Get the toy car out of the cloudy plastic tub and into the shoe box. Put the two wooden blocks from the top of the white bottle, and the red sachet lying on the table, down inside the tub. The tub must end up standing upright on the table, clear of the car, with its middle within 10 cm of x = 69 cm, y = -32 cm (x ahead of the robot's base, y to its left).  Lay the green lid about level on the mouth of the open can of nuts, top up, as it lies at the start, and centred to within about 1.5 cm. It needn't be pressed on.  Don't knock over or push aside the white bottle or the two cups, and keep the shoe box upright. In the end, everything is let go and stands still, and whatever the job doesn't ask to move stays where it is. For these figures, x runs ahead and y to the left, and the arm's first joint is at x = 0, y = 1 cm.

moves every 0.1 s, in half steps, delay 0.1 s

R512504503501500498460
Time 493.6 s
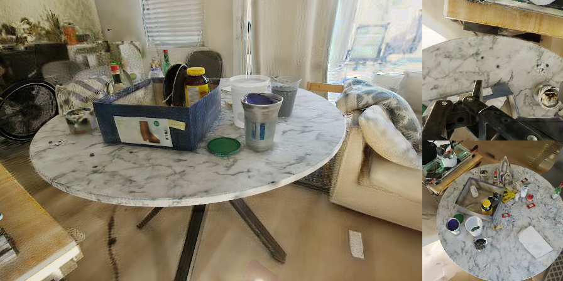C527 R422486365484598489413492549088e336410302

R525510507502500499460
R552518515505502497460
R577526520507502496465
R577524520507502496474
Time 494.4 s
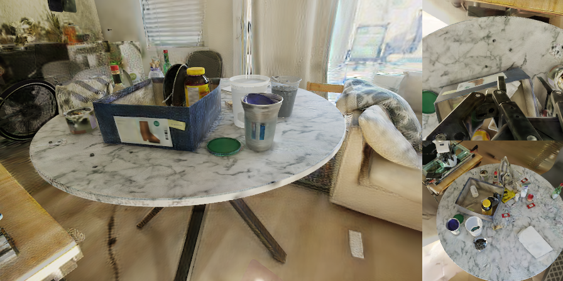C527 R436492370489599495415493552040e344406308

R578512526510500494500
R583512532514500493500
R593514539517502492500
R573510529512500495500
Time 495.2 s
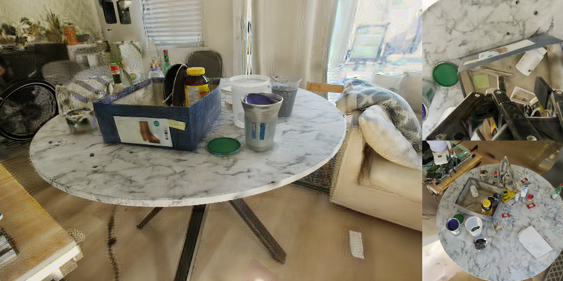C527 R457498376498600507417494556041e355402318

R576512532515502491500
R584514536516504488500
R595516541518504486500
R575512530513502489500
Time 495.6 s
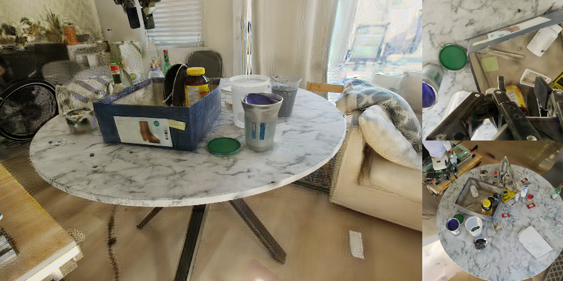C527 R467500380504599515419494558041e361401322

R579514531513502489500
R586514535516504486500
R597516540519504482500
R577512528512502487500
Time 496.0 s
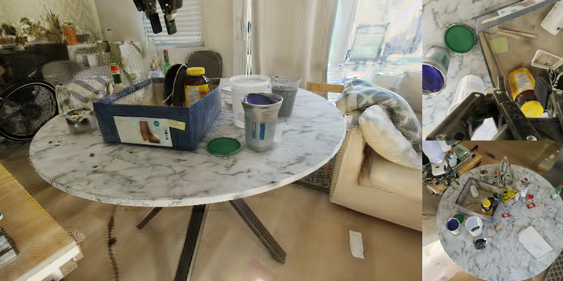C527 R478503385510597523421494560041e366401327

R579516529512502487500
R586516535515504483500
R598518538518506480500
R578516526510504484500
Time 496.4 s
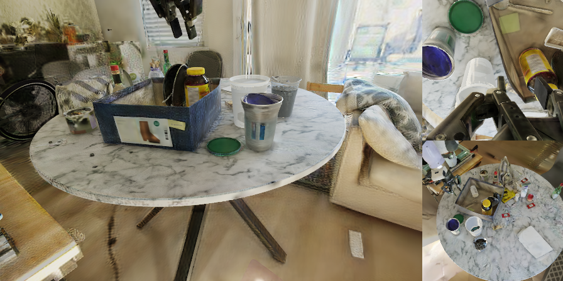C527 R488506389518593531422494563041e372402333

R582518527508504484500
R589518531511504482500
R600520536516506479500
R582518525510504484500
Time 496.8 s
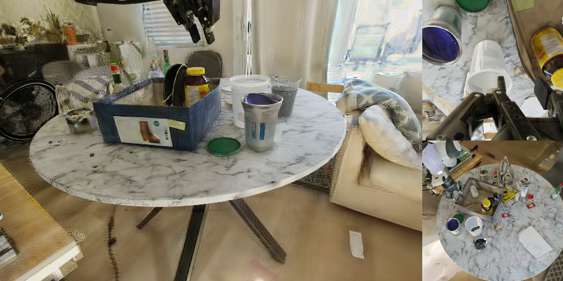C527 R498509393526589537425495566041e378404340

R586522526508504484500
R591524530509504482500
R603526535512506478500
R582522525507504481500
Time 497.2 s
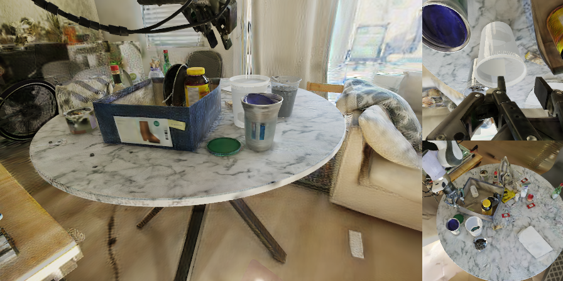C527 R508512397533584542427495568041e384407349

R587528523507504481500
R591530524509506482500
R598530527512506478500
R584526520506506483500
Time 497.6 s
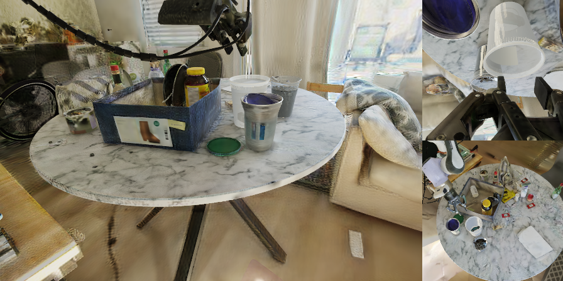C527 R518517401541579546429496570041e391412356

R578528518506504483500
R572526517506504485500
R568522518506504485500
R563520512504504485500
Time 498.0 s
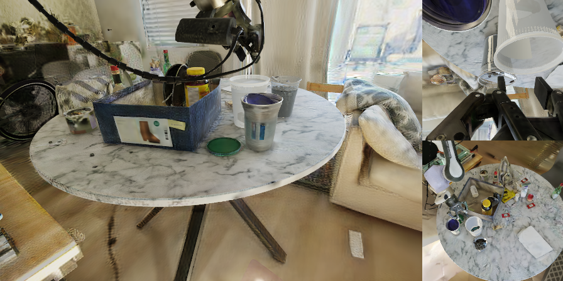C527 R526522403546574549431496572041e398417360

R555516510504504486500
R547512508501504488500
R542510507501504488500
R536510505501504488500
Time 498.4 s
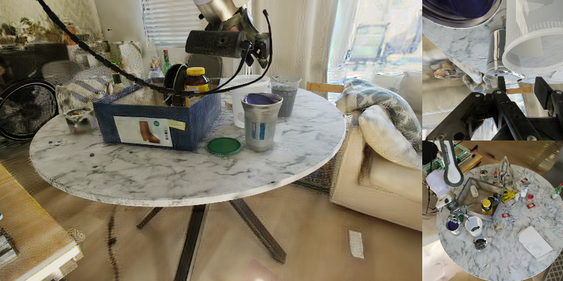C527 R531525405550571550432497573041e402421363

R534510505501502490500
R532512504501502490500
R529510501501502490500
R525504500500502492500
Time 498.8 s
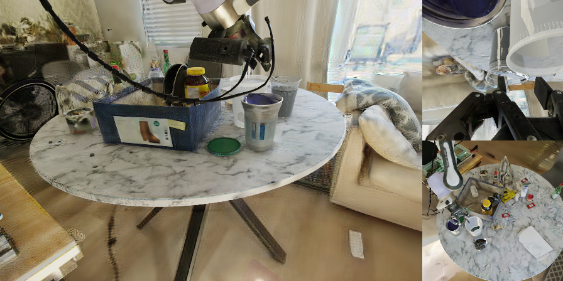C527 R533527406552569550433497574041e404423364

R523500500500502494500
R520496501500502494500
R518494501
R516496500
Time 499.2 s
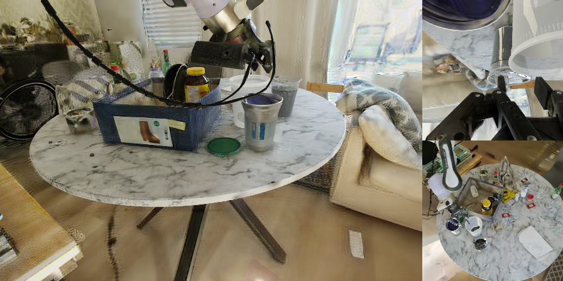C527 R534528406554568551433498574041e405424364

R515498500
R511500499
R506500500
hold
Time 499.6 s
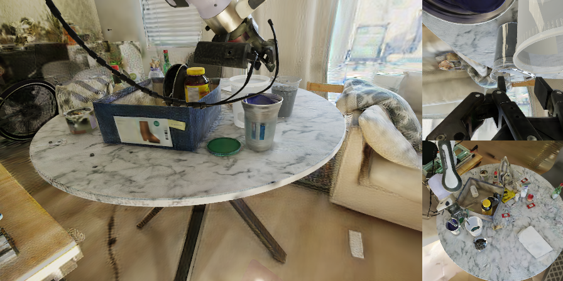C527 R536527406555567550433499574041e406424364

hold
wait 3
R499504502
R503510503
R507524506
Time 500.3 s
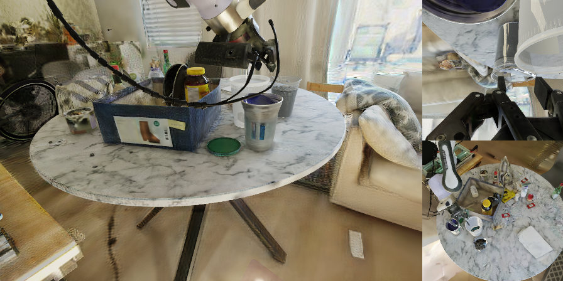C527 R536527406555567550433500575041e406425364

R510534509
R511534507
R511534505
R509530504
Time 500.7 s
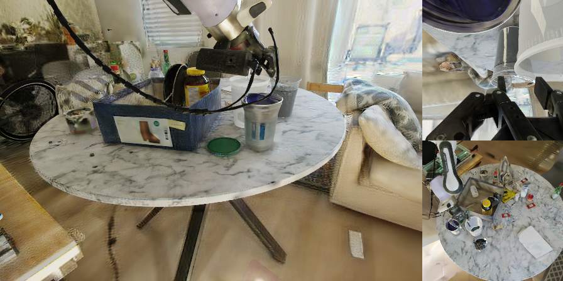C527 R537532407555567550434500575041e408427365

R508524502
R505520503
R503518503
R503516503
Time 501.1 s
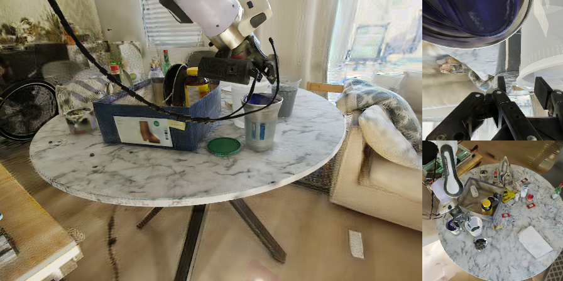C527 R537536407556567549434500575041e410429367

R503516503
R503512503
R503506503
R503502503
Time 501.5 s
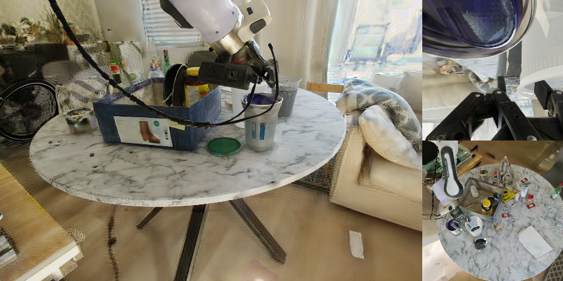C527 R537538407556567549434500575041e411430367

R503498505
R503498505
R503498505
hold
hold
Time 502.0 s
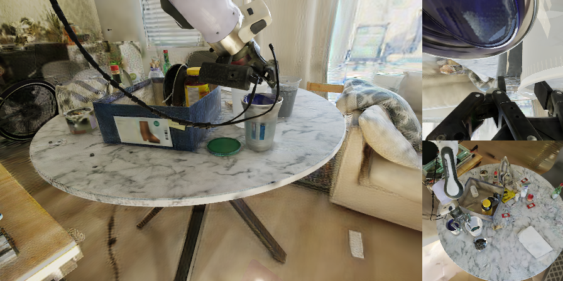C527 R538538407556567549434500575041e411431367

hold
hold
hold
hold
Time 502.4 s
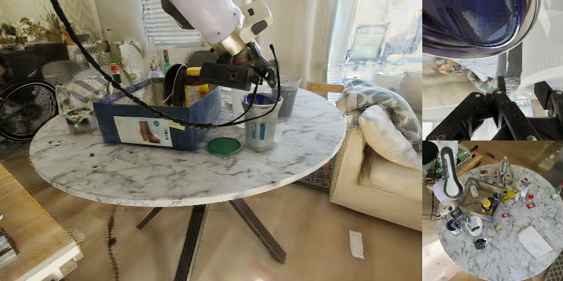C527 R538538407555567550433500575041e411431367

hold
hold
R498500499498498499460
R498500499498498499460
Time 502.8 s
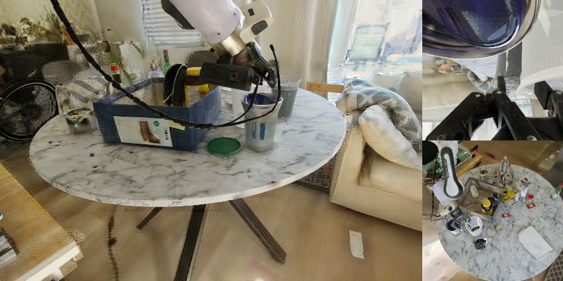C527 R538538407555567550433500575039e411431367

R498500499499500502463
R498500499499500502472
R498500499499500502482
R498500499499500502491
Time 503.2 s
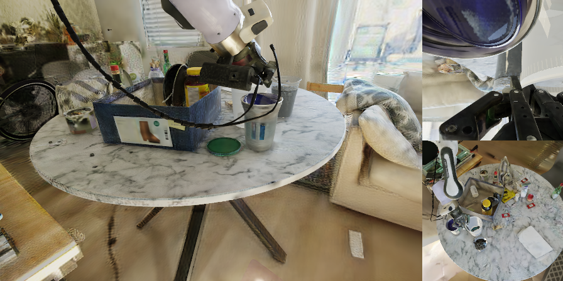C527 R538538407555567550433500574008e411431367

R499500498499500502495
R499500498499500502495
R499500498499502502495
hold
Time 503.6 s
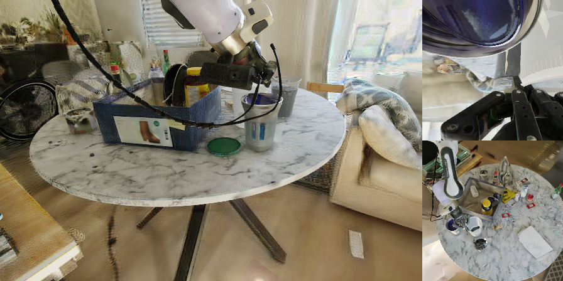C527 R538538407555567550432500574006e411431367

hold
hold
hold
hold
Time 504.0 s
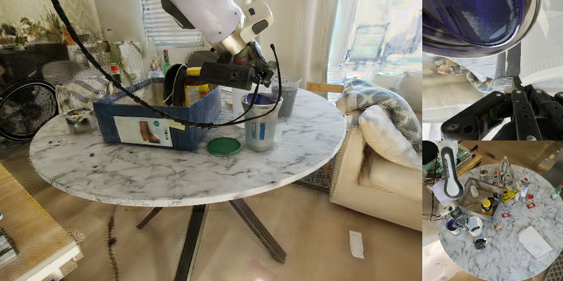C527 R538538407555567550433500574006e411431367

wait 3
R499484498
R499468498
R499434498492508508495
R498410499488514515495
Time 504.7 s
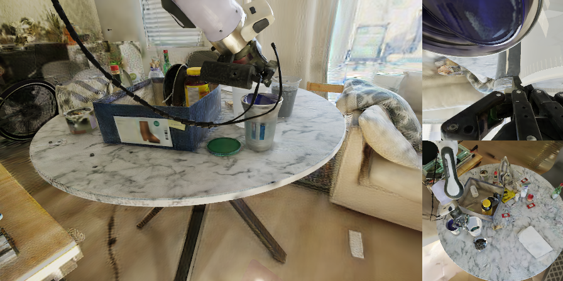C527 R538537407554568549433500574006e410430367

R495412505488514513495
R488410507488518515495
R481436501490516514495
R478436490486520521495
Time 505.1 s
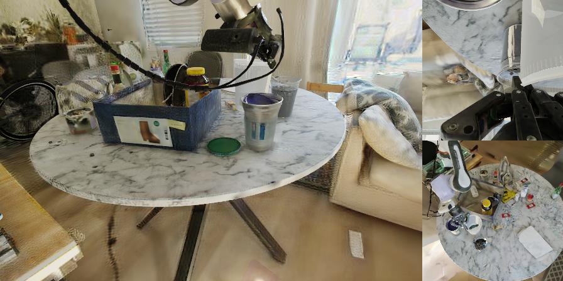C527 R540525407552575540438501579005e406427368

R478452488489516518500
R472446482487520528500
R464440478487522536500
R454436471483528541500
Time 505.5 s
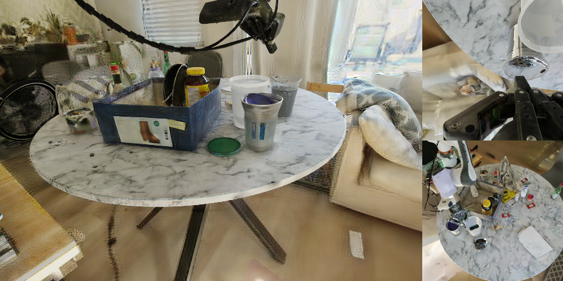C527 R539516406549583529446502584000e401424370

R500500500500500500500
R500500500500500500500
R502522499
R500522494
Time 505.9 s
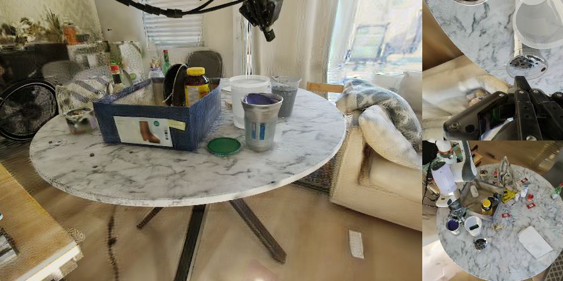C527 R538510404544587522452502588000e398423371

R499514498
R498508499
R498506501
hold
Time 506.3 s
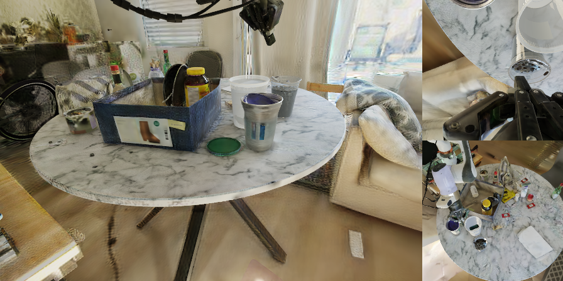C527 R538512404544587522452503588000e398423371

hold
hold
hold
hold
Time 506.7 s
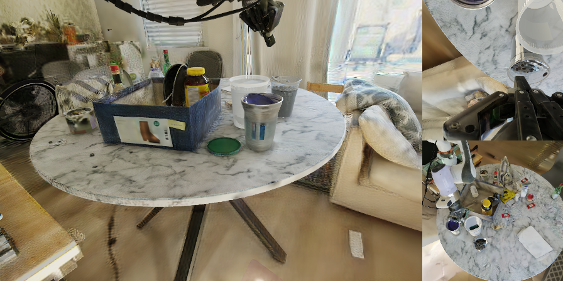C527 R538513404544587523451502587000e399423371

hold
hold
R498500499502498499540
R498500499503498497540
R498504499506494493537
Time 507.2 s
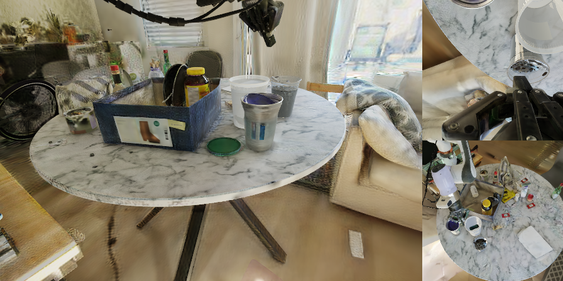C527 R538513404544587523450502587008e399423371

R496506501506492491528
R495512503512486487519
R493516502515482483510
R493524502518478480500
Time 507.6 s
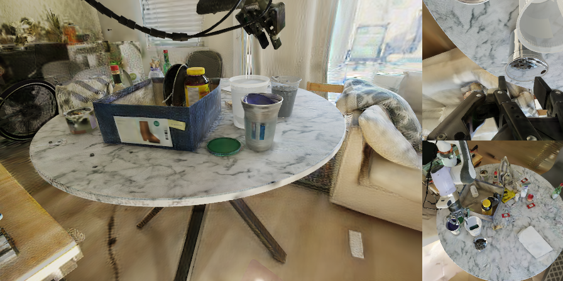C527 R538515405548583529447501585040e400423369

R492530500521476476500
R494550500521474476500
R494564500521474476500
R498552499513480483500
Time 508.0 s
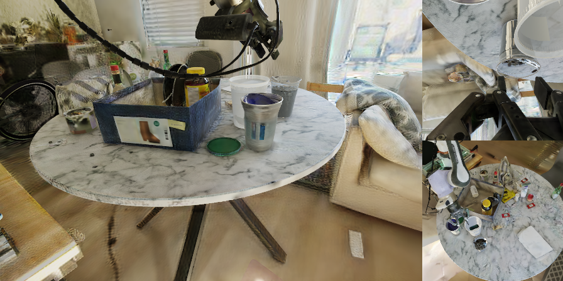C527 R537521406553573544437499578040e404423364

R504554501507488489500
R506554508503492495500
R507556512503494497500
R509550513
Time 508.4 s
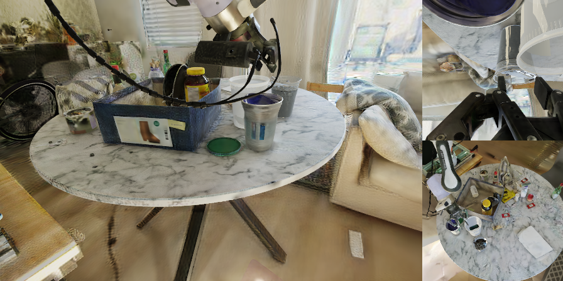C527 R536528404555568549433500574040e408424360

R514544510
R518536509
R523532508
R525528508
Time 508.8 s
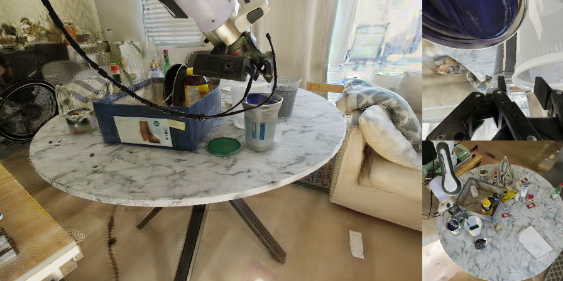C527 R534534405554568550432500574040e409426361

R525528508
R525528508
R523528508
R523524508
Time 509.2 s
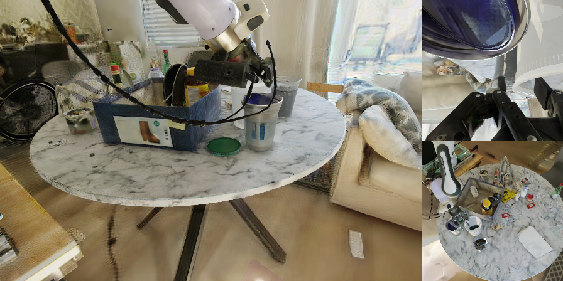C527 R534537404554568550432500573040e411427362

R523518508
R525512508
R525508508
R522508510
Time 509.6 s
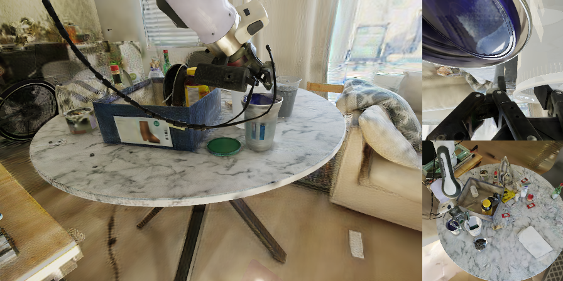C527 R535539405554568550432500573040e411428362

R519508507
R514508504
R508506502
hold
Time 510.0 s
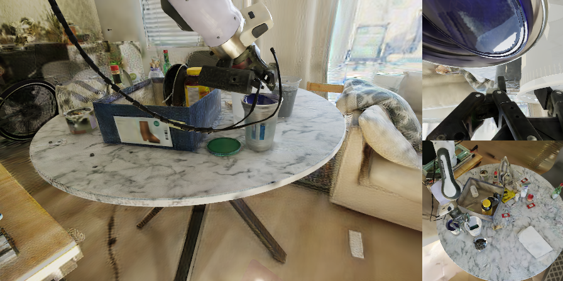C527 R537540406554567551432500573040e413430363

hold
R499496498
R497496497
R497496497
R496498499
R496498499
R496498501
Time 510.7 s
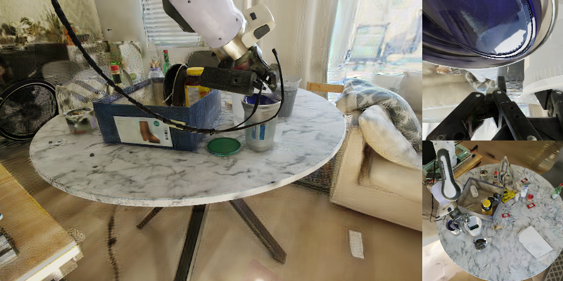C527 R538540406554567551432500573040e413431363

R496498501
R496498501
R496498501
R496498501
R496498501
R496498499
R496498499
R496498499
R496498499
R496500499
R494500498
R494500498
R496500499
hold
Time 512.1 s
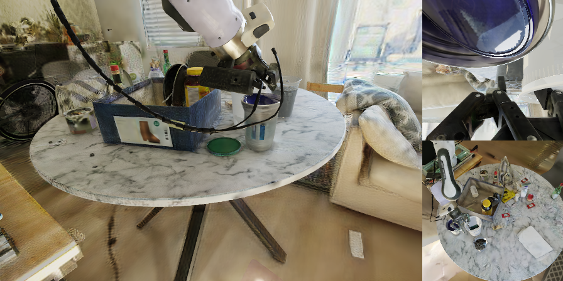C527 R537540406554567551432500573040e413430363

hold
hold
hold
R500500500500500500460
R500500500500500500460
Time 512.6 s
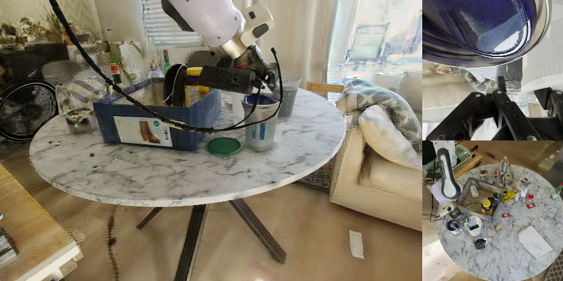C527 R537540406554567551432500573039e413430363

R500500500500500500463
R500500500500500500473
R500500500500500500482
R500500500500500500492
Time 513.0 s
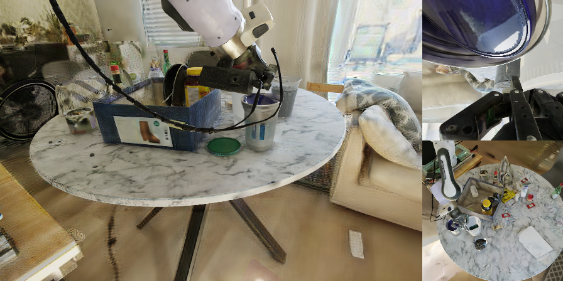C527 R537540406554567551432500573008e413430363

R501502498500500500494
R501502498500500500495
R501502498500500500495
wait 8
R500486500
R500472500
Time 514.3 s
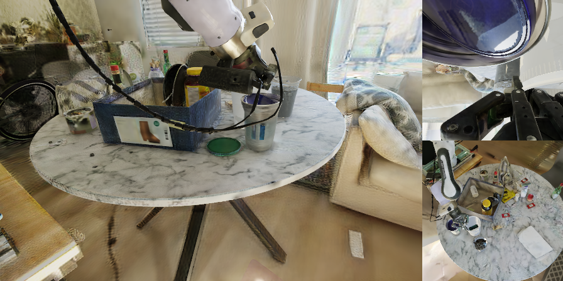C527 R537539406554567551432500573006e413430363

R501440498491508510495
R501416498487514517495
R499416502487516517495
R497410505485520519495
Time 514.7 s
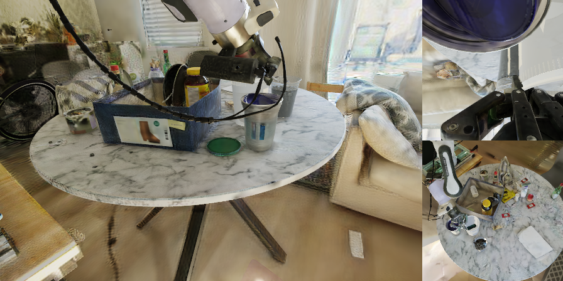C527 R538534404551571548433499574006e411428363

R493430504486520515495
R492430498482524520495
R493446496488522515495
R489436493486524523495
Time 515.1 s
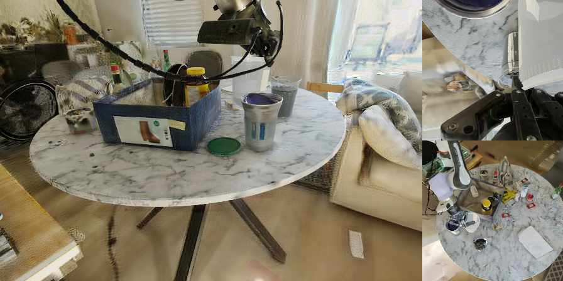C527 R538524404548579538439500579006e405424365

R482428491482528530495
R473422483480532536495
R469418484480534536495
R459428483480534536495
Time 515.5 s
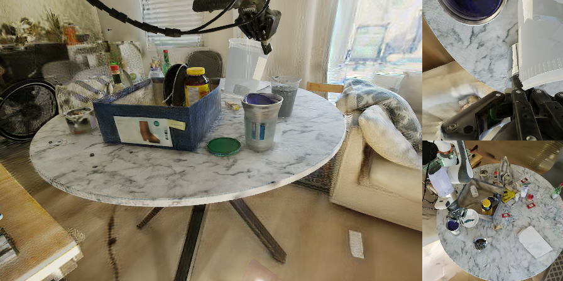C527 R534515401538589524449499586006e399421367

R450438479480534538495
R438454478480534538495
R429464478482532537495
R446472486485526525495
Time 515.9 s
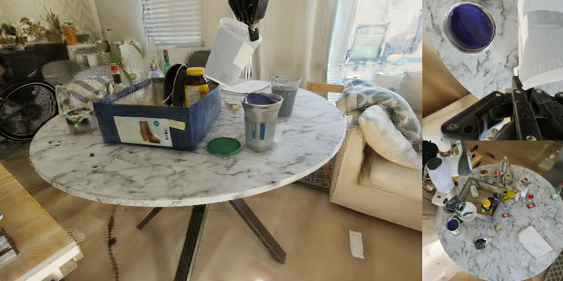C527 R524509396521597511463497593006e395419367

R441480489485524525495
R433484489487524526495
R434486491488522524495
R429490494488524524495
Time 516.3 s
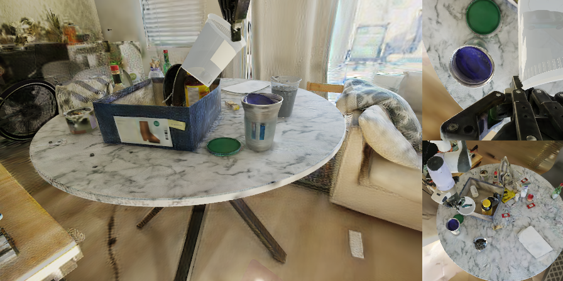C527 R513509392506600505473497596006e394417367

R422496496489524526495
R422500498490524524495
R418510499489524526495
R415516501491524527495
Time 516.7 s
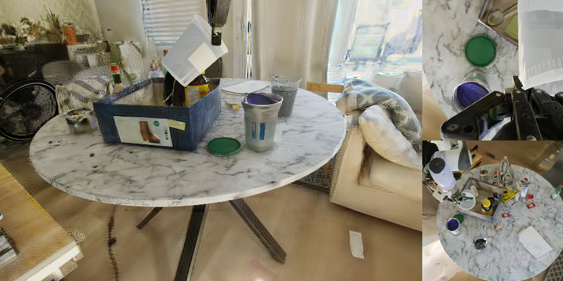C527 R501511391491600501484497599006e392417366

R417520501491522527495
R420526506493522525495
R420532512495524526495
R421534519497524526495
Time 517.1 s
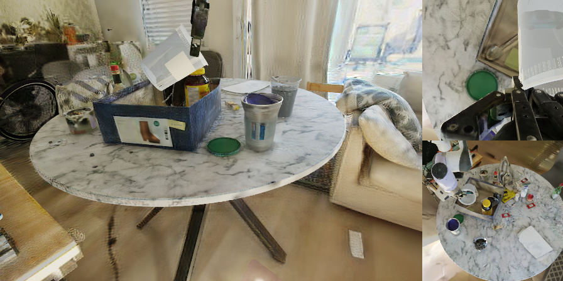C527 R488516390475597500494499600006e392416367

R423542526497526528495
R429548527499526529495
R435552527497526528495
R445562527497526528495
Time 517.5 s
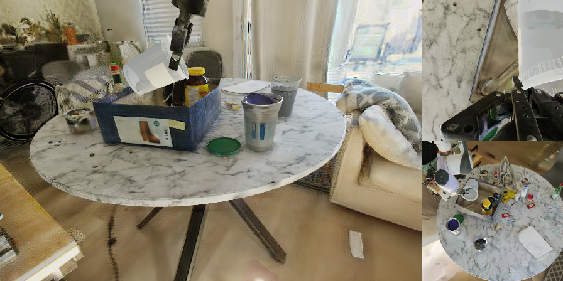C527 R475523392461592504504498600006e392417367

R452568527499524529495
R456572528499524529495
R464572526499524529495
R473566524497522526495
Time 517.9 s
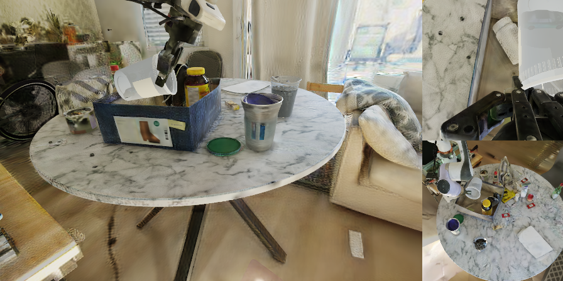C527 R465533395448585510515497599006e395420370

R484558523498520522495
R490548522497518520495
R497534520496514515495
R508524518499512520495
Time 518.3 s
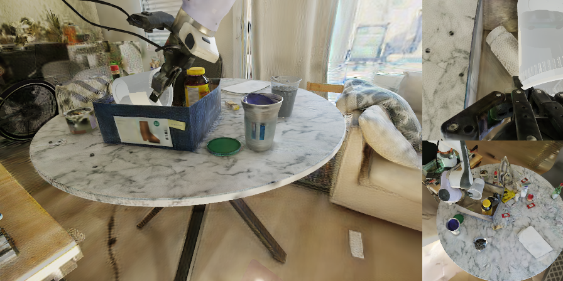C527 R460543396440578517523497597006e400426373

R516518517501510527495
R523512514498508522495
R533510509500506525495
R535506507501502529495
